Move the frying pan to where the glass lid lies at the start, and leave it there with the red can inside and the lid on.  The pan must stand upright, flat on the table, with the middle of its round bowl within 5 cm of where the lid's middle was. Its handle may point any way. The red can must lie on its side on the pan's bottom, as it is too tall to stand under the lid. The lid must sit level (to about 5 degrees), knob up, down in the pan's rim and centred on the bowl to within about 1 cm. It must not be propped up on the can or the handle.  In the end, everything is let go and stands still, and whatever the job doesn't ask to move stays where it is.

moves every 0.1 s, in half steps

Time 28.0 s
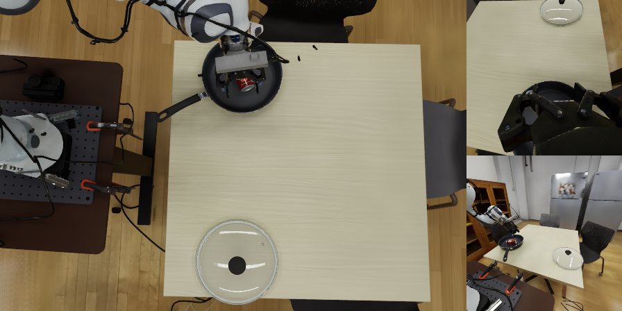C584 R510741319513580441401507488087e408616339

R494502439521514498500e523454453
R494502437522514496500
R493502429524514497500
R493504448521512498500
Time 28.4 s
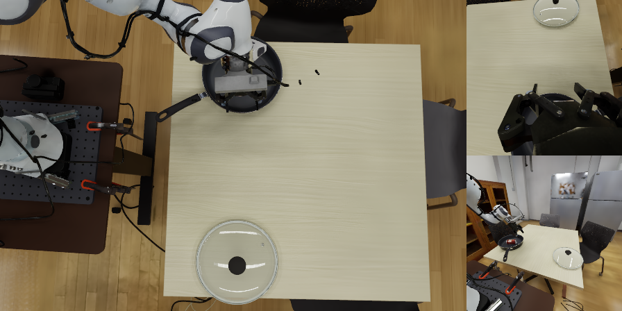C584 R509741307510582444401509495087e411612334

R492504445521512498500
R494502444522512496500
R494502433524512497500
R497502449521510498500
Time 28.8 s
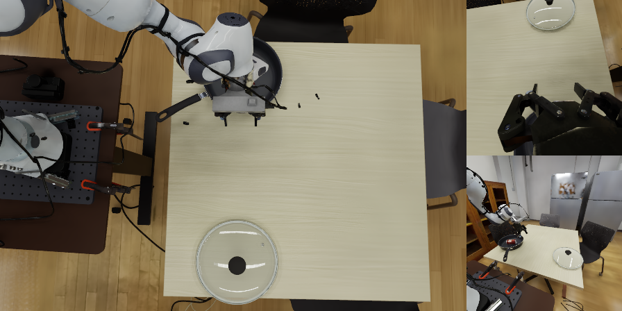C584 R508741295507585448401510503087e414609328

R499502443521510498500
R499502441522512496500
R498502432524514497500e528466429
R501502450522510496500e523470438
